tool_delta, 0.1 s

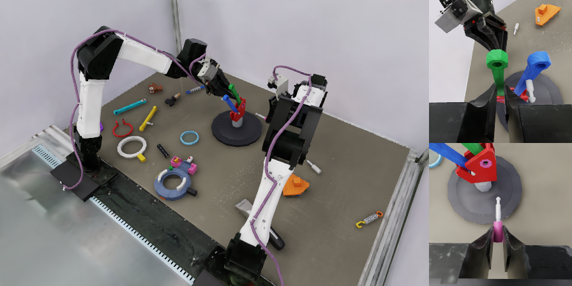R 190 674 752, -61 54 58, 69 0 72, 13. L 64 599 790, 85 19 -49, -52 50 -69, 11. Camera 776, 0 73 68, 100 1 0

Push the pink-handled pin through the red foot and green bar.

R518488507509504497487 L500500500500500500489
